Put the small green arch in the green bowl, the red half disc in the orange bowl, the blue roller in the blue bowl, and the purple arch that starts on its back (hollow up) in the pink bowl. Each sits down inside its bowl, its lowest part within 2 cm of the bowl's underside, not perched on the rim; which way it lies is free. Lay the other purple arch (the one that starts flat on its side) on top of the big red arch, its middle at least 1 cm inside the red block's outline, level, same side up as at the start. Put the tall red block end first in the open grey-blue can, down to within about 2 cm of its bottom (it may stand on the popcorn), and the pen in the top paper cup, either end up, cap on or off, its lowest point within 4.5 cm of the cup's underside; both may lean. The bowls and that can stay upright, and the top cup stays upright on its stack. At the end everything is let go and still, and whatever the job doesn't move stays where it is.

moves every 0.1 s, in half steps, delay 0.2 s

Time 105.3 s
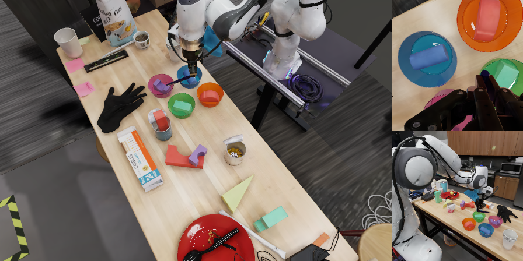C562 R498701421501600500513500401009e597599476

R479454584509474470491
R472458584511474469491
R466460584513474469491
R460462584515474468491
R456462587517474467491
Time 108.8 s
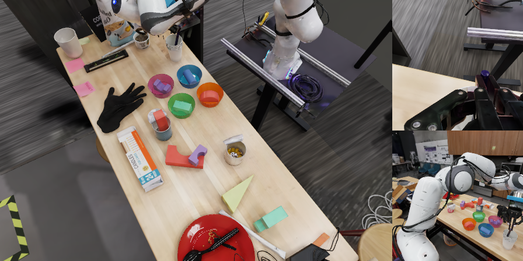C562 R482697483553571546568497426009e558617462

R487514512506502505527
R491512511505502503517
R493508511504500501509
R495504506
hold
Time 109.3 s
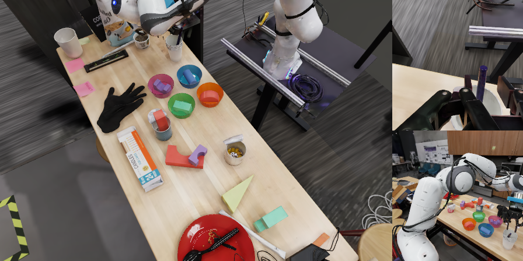C562 R481699484553571547567499426037e558617462

hold
R497496499
R498496501
R498496501
R498496501
R500496500
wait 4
R491484492
R482472483
R470452472
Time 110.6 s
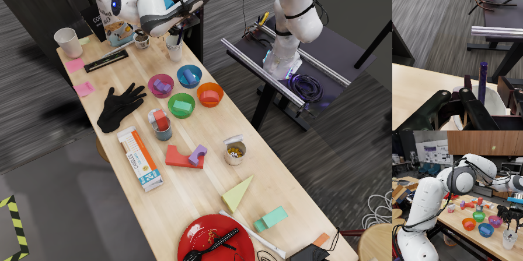C562 R480699484552571547567500426037e557618462

R463440461
R462428460
R463424463
R473420473
R479420481
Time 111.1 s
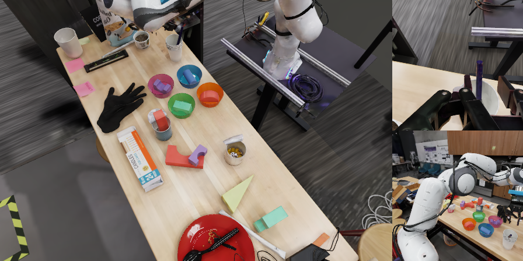C562 R476689480551571548567502426037e555619461

R486432488498500494540
R490444495498500494540
R491468497498498494540
R491486499500498494538
R494500500500498494529
